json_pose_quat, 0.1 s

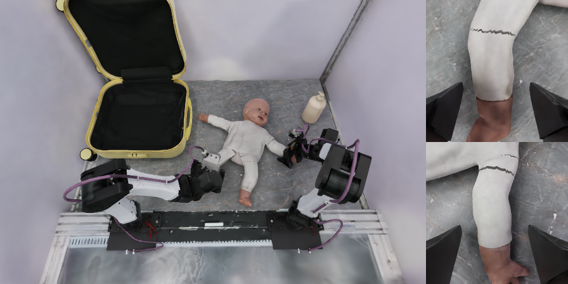R 295 -313 30, 54 65 -53, 77 -64 -1, 87. L 179 15 33, 72 -31 -62, -38 -93 2, 82. Camera -181 -8 937, 50 1 -86, 0 -100 -1
{"right": {"position": [0.295, -0.313, 0.030], "rotation": [0.209, -0.794, -0.367, -0.437], "gripper": 0.087}, "left": {"position": [0.179, 0.015, 0.033], "rotation": [0.092, 0.884, -0.168, 0.427], "gripper": 0.082}}

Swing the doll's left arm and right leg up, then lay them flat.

{"right": {"position": [0.294, -0.314, 0.028], "rotation": [0.209, -0.798, -0.366, -0.431], "gripper": 0.045}, "left": {"position": [0.179, 0.017, 0.034], "rotation": [0.089, 0.885, -0.169, 0.425], "gripper": 0.040}}
